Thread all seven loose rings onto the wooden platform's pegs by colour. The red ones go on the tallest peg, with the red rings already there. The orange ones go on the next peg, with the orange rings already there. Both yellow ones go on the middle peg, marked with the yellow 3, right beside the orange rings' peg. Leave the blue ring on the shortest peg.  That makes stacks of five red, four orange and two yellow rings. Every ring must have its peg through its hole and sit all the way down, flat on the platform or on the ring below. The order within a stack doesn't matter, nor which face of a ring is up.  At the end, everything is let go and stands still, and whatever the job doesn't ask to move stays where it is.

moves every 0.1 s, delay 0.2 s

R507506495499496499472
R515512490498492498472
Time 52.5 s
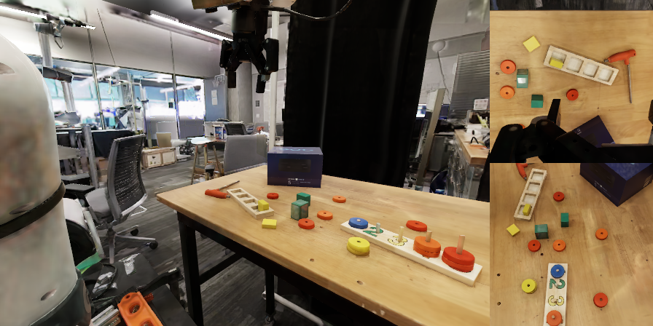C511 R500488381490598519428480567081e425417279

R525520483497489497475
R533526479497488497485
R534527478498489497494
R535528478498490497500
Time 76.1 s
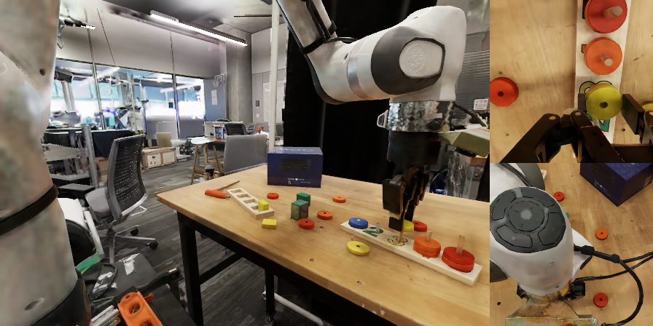C511 R573552346500600500418500442035e476424315

hold
R502499501
R502499501
R502499501
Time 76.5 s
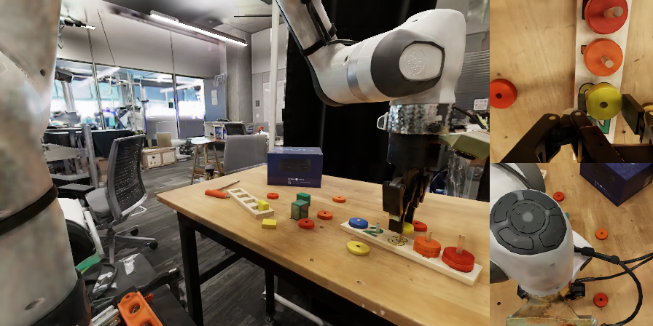C511 R573553346500600500418500442035e476425315

R502499501
hold
hold
hold
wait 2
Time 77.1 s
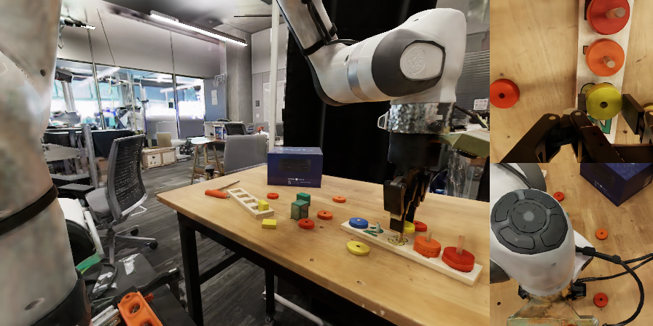C511 R573553346500600500418500442035e477425316

hold
R500501500
R501504500
R501506500
R501507500
R501508500
R501507500
R501507500
R501507500
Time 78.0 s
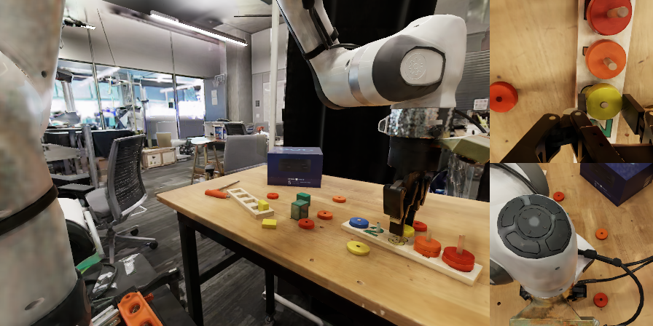C511 R573555346499600500418499443035e478426316

R501508500
R501508501
R500508500
R499508500
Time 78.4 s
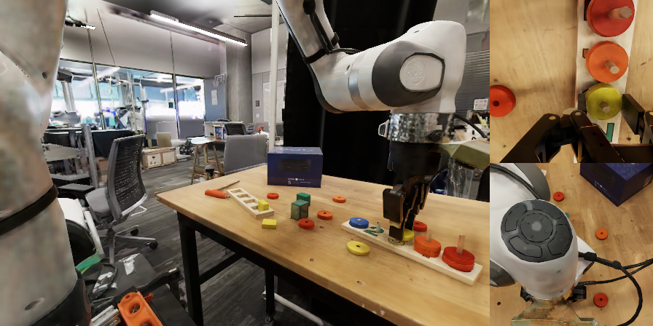C511 R573557346499600499418499443035e479426317

R499506500501500499519
R499504500501499499519
R499502500501499499519
R499501500501499499512
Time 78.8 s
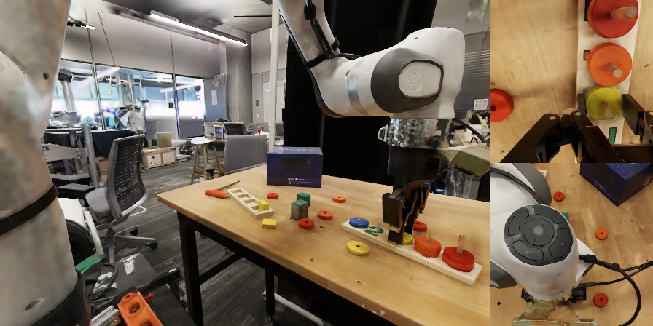C511 R573559346499600499417499444045e479427318

hold
hold
hold
R498501498
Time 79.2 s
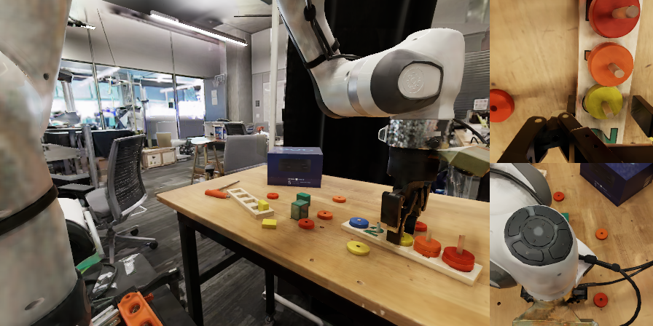C511 R574559347500600500417499444053e479427318

R498501498
R498500498
R499499498
R499498499
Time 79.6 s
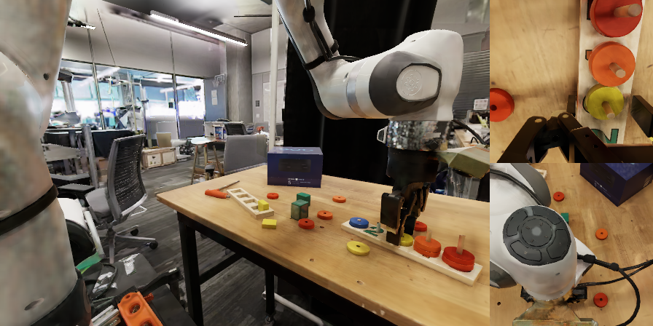C511 R573559346500600500418500443053e480427318

R496491499
R493484499
R489470499
R486457499
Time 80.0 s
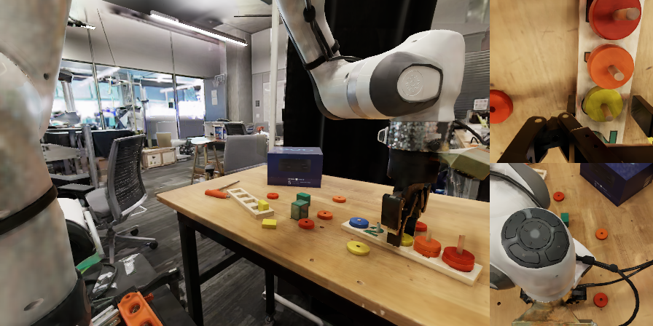C511 R573559346500600500418500443053e479426317

R472457497
R459462495
R462475494
R456489493497501502500
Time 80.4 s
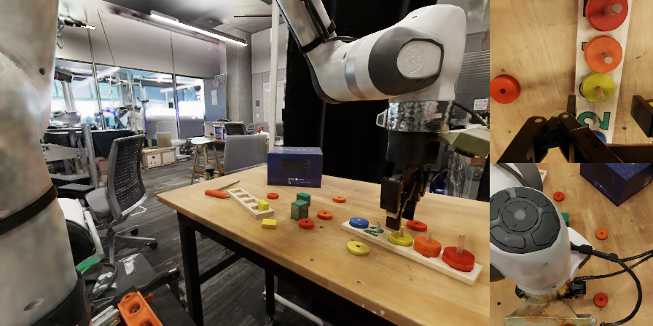C511 R570549347501600502419502442053e473423313

R454500492497502502500
R461503493497502501500
R469510495
R478513496
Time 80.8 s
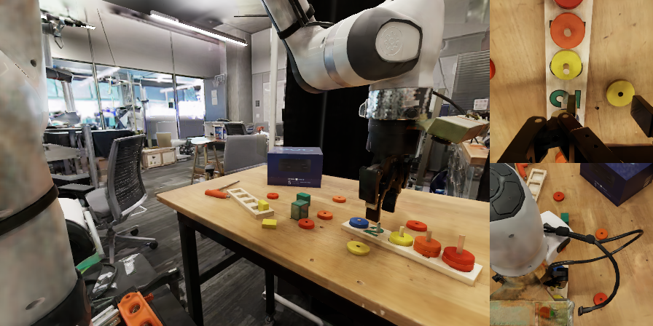C511 R559548345499600502419500442053e466419309

R483516497
R486515497
R490511499
R494509500
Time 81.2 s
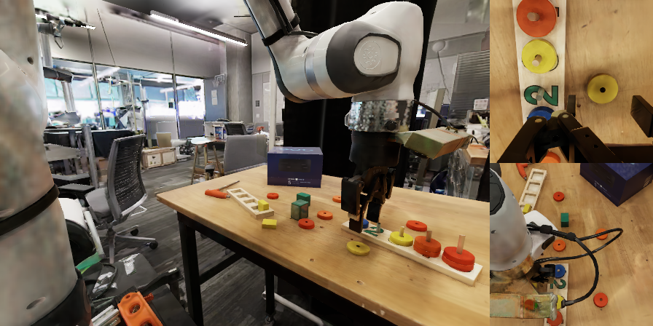C511 R553553344499600501419500442053e464418308

R497509501
R499509501
R499511501
R500512501
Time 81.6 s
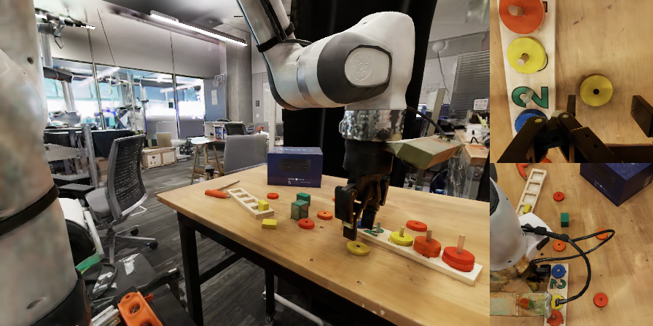C511 R552555344500600501419501442053e464418308

R500512502
R501509502
R501506503
R502504503
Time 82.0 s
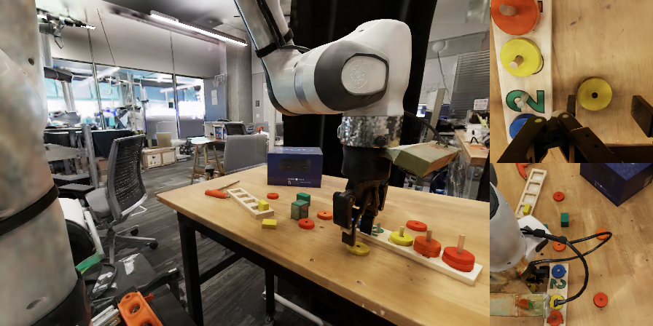C511 R551557343500600501419501442053e465419309

R502503503
R502502503
R502502503
R502502503
R502502502
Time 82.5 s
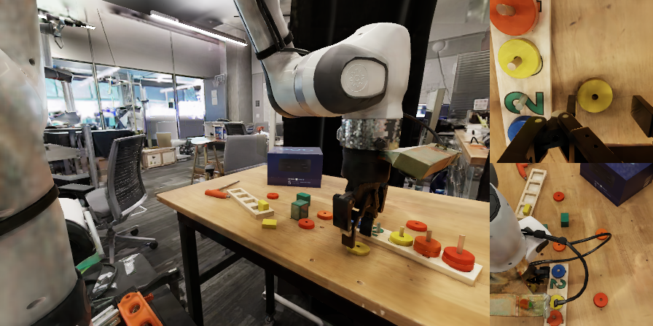C511 R551558343500600501419500442053e466419309

R503501501
R503500500
R503499499
R502499498
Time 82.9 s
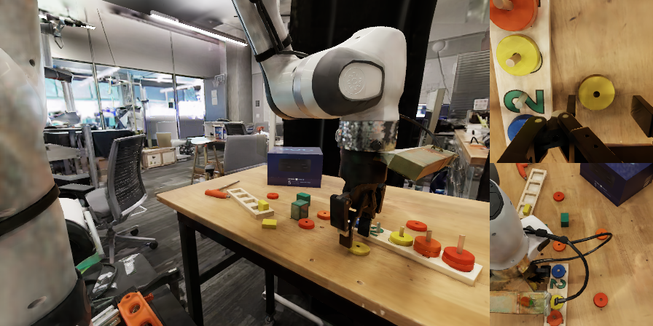C511 R551559344500600500418500443053e466419310

R501499498
hold
hold
hold
